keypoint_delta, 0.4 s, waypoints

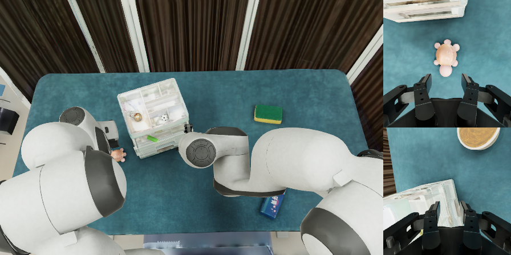R -35 959 435, -13 87 48, 9 49 -87, 34. L -348 1038 437, -3 99 10, 29 11 -95, 50. Camera 1129, -2 89 46, 100 2 0

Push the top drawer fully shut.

R481515533488492503484492513 L500500500499500504501501496
